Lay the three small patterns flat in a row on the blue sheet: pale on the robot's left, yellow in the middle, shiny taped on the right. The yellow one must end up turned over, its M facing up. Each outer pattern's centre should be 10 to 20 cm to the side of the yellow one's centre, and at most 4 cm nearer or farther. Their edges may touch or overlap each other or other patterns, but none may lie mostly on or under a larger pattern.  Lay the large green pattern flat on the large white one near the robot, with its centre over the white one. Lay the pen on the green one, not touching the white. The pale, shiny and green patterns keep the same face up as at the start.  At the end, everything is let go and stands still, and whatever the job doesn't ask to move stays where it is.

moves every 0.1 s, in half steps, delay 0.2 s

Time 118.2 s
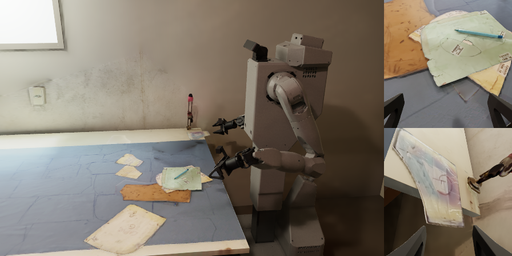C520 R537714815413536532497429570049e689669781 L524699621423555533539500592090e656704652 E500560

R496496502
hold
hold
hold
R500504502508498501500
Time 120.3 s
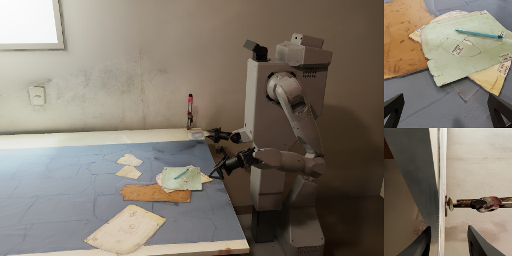C520 R524723820406499534501400501038e674686774 L524699621423555533539500592090e656704653 E500560

R487504507
R494506499500500498464
R498508498500500498464
R501510492500498498479e500506484
R503506494e500506482
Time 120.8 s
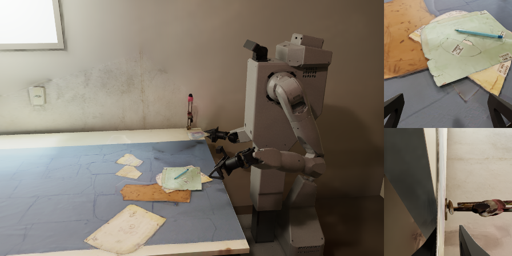C520 R521723822406499534501400500021e670689773 L524699621423555533539500592090e656704653 E500560

R504496496
R502486498
R502466500
R502448500
R504456498
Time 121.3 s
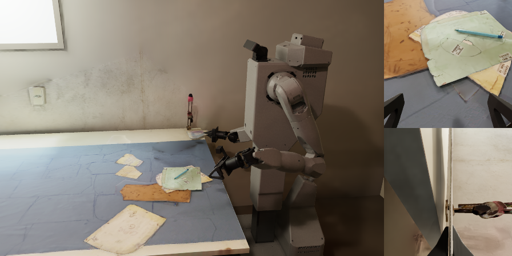C520 R520721821406501533500400501002e671689771 L524699621423555533539500592090e656704653 E500560

R506470499
R504490500e504502484
R504500502e500506484
R504506500
R500506496
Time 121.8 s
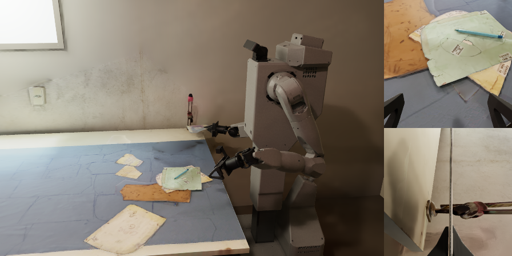C520 R521712822406500533500400500002e673687771 L524699621423555533539500592090e656704653 E500560

R500506496
R500506496
R500504498
hold
hold
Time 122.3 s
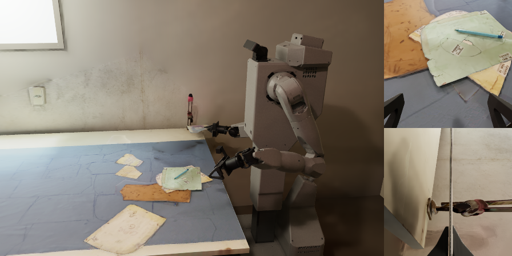C520 R521712822406500534500400500002e672688770 L524699621423555533539500592090e656704653 E500560

R500504500
R483500490
R468494482500498498498
R430478462500496498498
R404466454500494498498
R380452441500492500498
R373448442500492502498
R374456440500492500498
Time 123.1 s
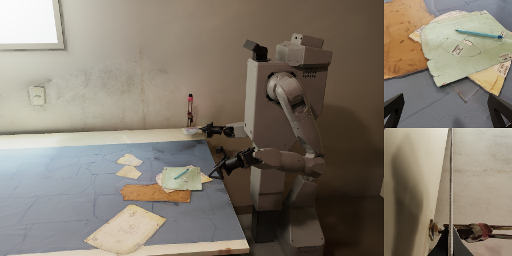C520 R511712814405505532495400502002e667692770 L523699621423555533539500592090e655704652 E500560

R377466443500494498498
R423476468
R425490472498496496498e429524521
R452504483499498494498e454514521
R429502468501496494498
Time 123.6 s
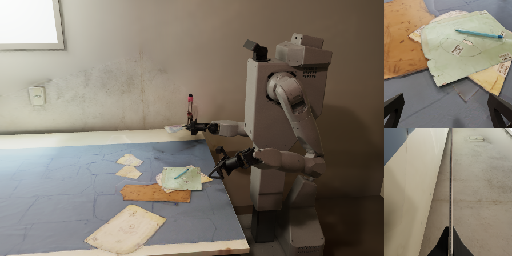C520 R481703798404508525493400503002e642704774 L524699621423555533539500592090e656704652 E500560

R444494478
R425494466498494496498
R444498476500496496498
R429502472501496494498
R444500476
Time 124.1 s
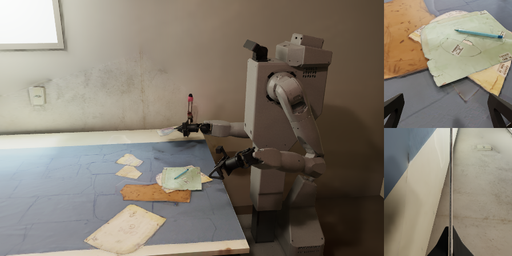C520 R469704791403513522487401504002e629707776 L524699621423555533539500592090e656704652 E500560

R425496464499496494498
R442498478
R427498472501496494498
R442498478e439502510
R427498468498496496498
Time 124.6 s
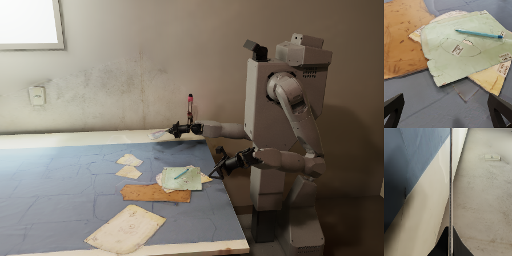C520 R452705782404520518480402504002e612709775 L523699621423555533539500592090e656704652 E500560

R444498480
R429500472499496494498
R444502476499498494498
R429502464499496494498
R442500476
